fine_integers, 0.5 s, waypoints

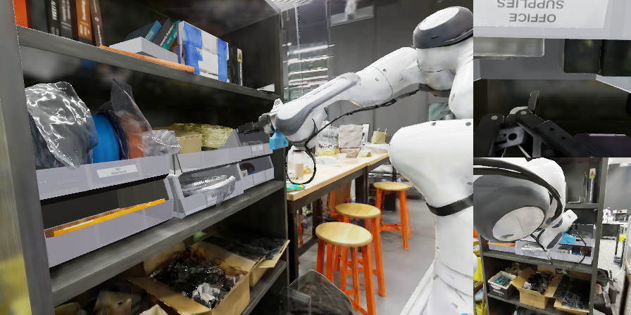R 682 -70 622, 93 29 -22, -29 96 1, 88. Camera -25 541 624, 76 -64 -11, -65 -76 -5
68232,-6963,62244,-2573,17775,2251,8779

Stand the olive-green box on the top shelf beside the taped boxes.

74227,-5634,62125,-2288,17830,1864,8738
